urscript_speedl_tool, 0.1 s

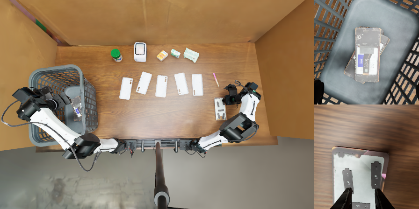R 480 956 171, -8 99 9, 99 7 12, 24. L -545 753 119, -23 94 24, 84 7 54, 95. Camera 1019, 0 99 15, 100 0 0

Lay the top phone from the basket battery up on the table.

speedl(in_tool([0.001, 0.015, 0.008, -0.02, -0.10, -0.04]), a=5) # right
rq_move(191) # right
speedl(in_tool([-0.032, 0.004, 0.122, -0.07, -0.28, -0.02]), a=5) # left
rq_move(0) # left
